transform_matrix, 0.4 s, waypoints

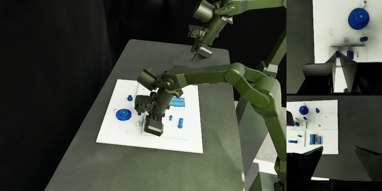R 336 -215 170, 42 5 -90, 10 -99 0, 86. L 459 100 39, 32 3 -95, 11 -99 0, 6. Camera 346 694 693, 17 -74 -65, -97 -23 0
right matrix: 0.900 0.101 0.425 0.336 0.090 -0.995 0.047 -0.215 0.428 -0.004 -0.904 0.170; gripper: 0.086
left matrix: 0.941 0.110 0.320 0.459 0.104 -0.994 0.035 0.100 0.321 0.001 -0.947 0.039; gripper: 0.006

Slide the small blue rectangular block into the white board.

right matrix: 0.899 0.101 0.426 0.335 0.090 -0.995 0.045 -0.216 0.428 -0.002 -0.904 0.170
left matrix: 0.942 0.111 0.316 0.459 0.105 -0.994 0.036 0.099 0.318 -0.001 -0.948 0.040; gripper: 0.024
